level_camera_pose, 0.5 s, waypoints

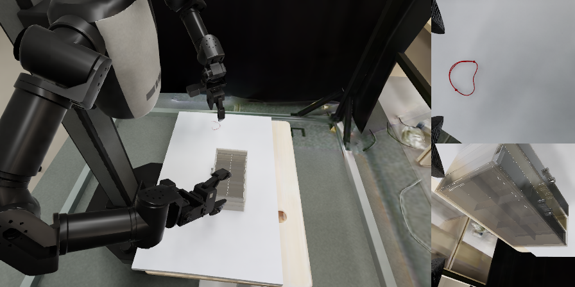R 48 751 469, 61 51 61, 19 -84 51, 92. L -1 841 928, 0 100 0, -42 0 91, 92. Camera 908, 0 75 67, 100 0 0
R512688367561551561519416551092 L500710482500600500458500591092

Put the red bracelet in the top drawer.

R511687368564549559525414545092 L500711482500600500461500592091
